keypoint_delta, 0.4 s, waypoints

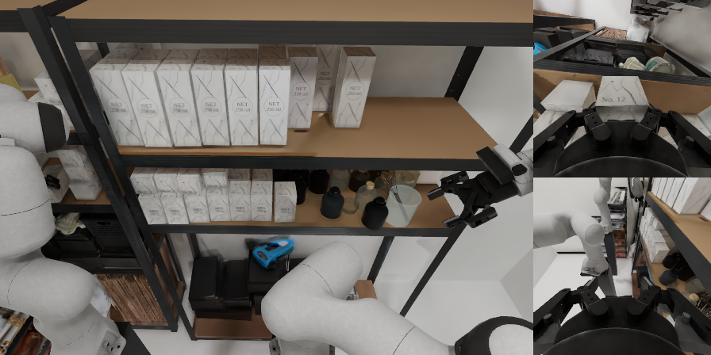R 425 548 502, -77 64 0, 1 1 100, 85. L -841 788 833, -5 87 48, -99 0 -11, 76. Camera 869, 0 66 75, 100 0 0

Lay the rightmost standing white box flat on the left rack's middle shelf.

R500500500500501500500500500 L510525519522501503480500498
